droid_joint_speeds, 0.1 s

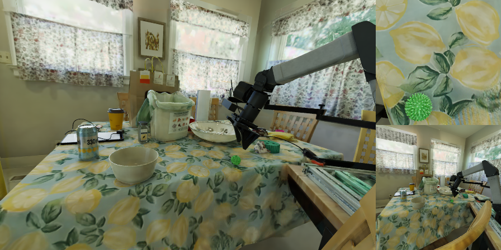R joints -43 111 89 -50 -15 -54, 310 -277 83, 39 -2 -92, 21 -97 11, 62. Camera 445 349 276, 14 -97 -22, -99 -16 7

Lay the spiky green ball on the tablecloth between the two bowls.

[-0.03, -0.05, -0.07, -0.05, -0.07, 0.03, 0.16]
